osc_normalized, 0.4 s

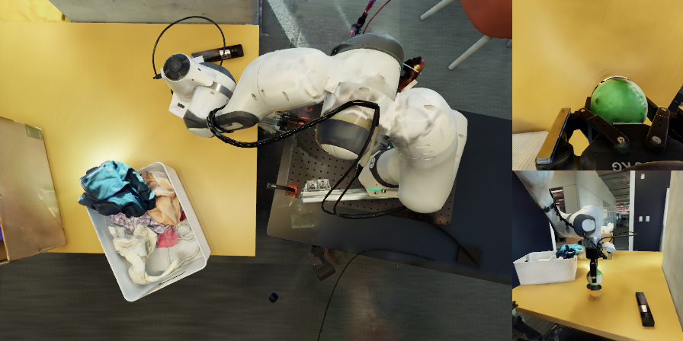R 645 -70 106, -1 0 -100, -85 -52 0, 83. Camera 392 170 1122, 2 -7 -100, -97 -23 0

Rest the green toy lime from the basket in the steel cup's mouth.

[-0.002, -0.001, 0.000, 0.000, 0.000, 0.000, 0.01]
